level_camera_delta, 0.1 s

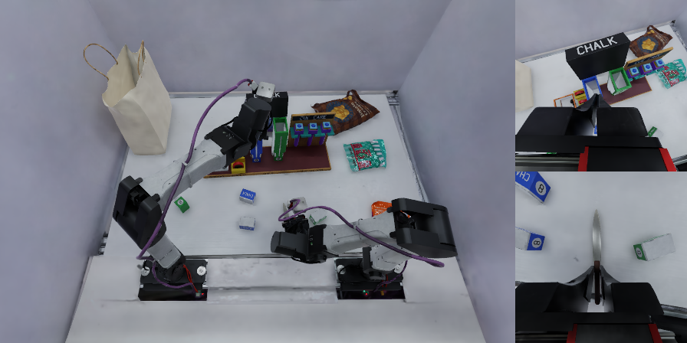R 109 930 293, -14 71 69, 98 1 19, 12. L 3 689 561, 21 46 87, 97 2 -25, 0. Camera 954, 0 87 49, 100 0 0

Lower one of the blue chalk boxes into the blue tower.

R487475502501500506488 L461501463489503503500
